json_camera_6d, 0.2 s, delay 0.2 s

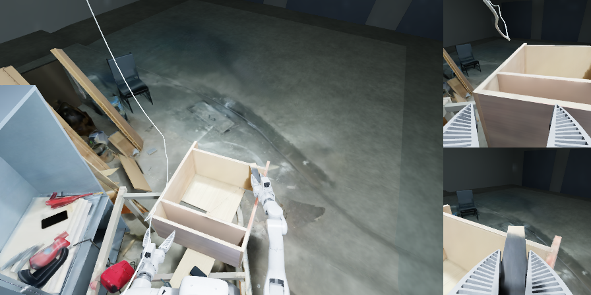R 207 170 1357, -12 -44 89, 99 -9 9, 40. L -303 426 1149, 5 -44 90, 100 9 0, 119. Camera 1438, 3 -67 -74
{"right": {"position": [0.207, 0.170, 1.357], "rotation": [-0.045, -0.893, -0.449, 0.992, -0.095, 0.088], "gripper": 0.040}, "left": {"position": [-0.303, 0.426, 1.149], "rotation": [0.083, -0.895, -0.438, 0.996, 0.094, -0.005], "gripper": 0.119}}

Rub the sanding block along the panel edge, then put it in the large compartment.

{"right": {"position": [0.221, 0.122, 1.398], "rotation": [-0.053, -0.914, -0.401, 0.991, -0.096, 0.088], "gripper": 0.030}, "left": {"position": [-0.303, 0.426, 1.149], "rotation": [0.083, -0.895, -0.438, 0.996, 0.094, -0.005], "gripper": 0.119}}
